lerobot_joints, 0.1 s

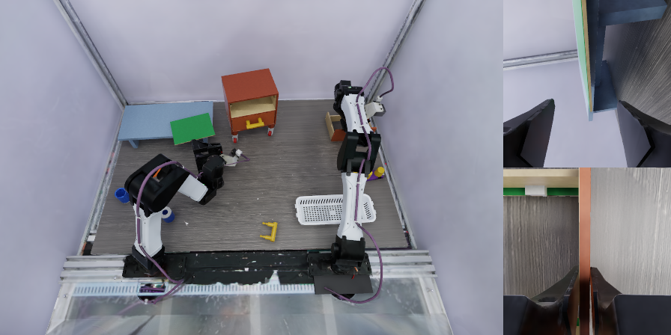R joints -7 151 144 -75 42 78, 514 -444 57, 4 -67 -74, -100 -6 0, 8. L joints -37 115 41 60 -51 82, 415 188 99, 95 27 -16, -17 0 -99, 62. Camera -164 -24 929, 51 0 -86, -1 -100 -1
{"right_j1.pos": -6.5, "right_j2.pos": 151.0, "right_j3.pos": 143.7, "right_j4.pos": -74.6, "right_j5.pos": 41.6, "right_j6.pos": 77.9, "right_grip.pos": 9, "left_j1.pos": -36.7, "left_j2.pos": 115.4, "left_j3.pos": 40.8, "left_j4.pos": 60.3, "left_j5.pos": -51.3, "left_j6.pos": 81.6, "left_grip.pos": 68}

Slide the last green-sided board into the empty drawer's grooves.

{"right_j1.pos": -6.5, "right_j2.pos": 151.0, "right_j3.pos": 143.7, "right_j4.pos": -74.6, "right_j5.pos": 41.6, "right_j6.pos": 77.9, "right_grip.pos": 0, "left_j1.pos": -37.6, "left_j2.pos": 115.8, "left_j3.pos": 42.7, "left_j4.pos": 60.2, "left_j5.pos": -53.4, "left_j6.pos": 80.0, "left_grip.pos": 69}
